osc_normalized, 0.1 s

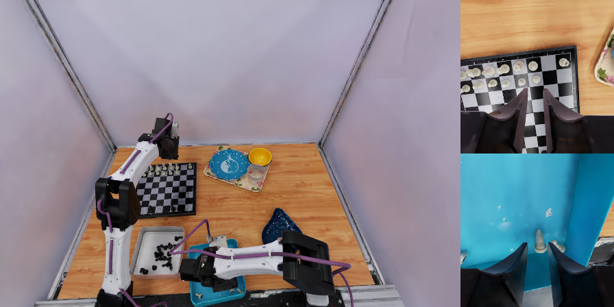R 64 -27 37, 24 -18 -95, 12 -97 21, 27. L 560 207 135, 62 -5 -78, -8 -100 0, 20. Camera -108 -16 886, 67 -4 -74, -4 -100 1

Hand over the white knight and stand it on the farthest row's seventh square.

[-0.004, -0.019, -0.013, 0.003, 0.004, 0.002, 0.36, 0.000, 0.000, 0.000, 0.000, 0.000, 0.000, 0.54]
